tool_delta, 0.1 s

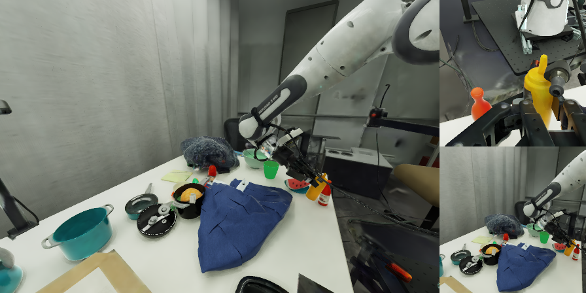R 334 283 424, 61 45 -66, -74 2 -67, 25. Camera 410, 0 33 94, 100 1 0

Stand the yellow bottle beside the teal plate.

R489490529509510495475
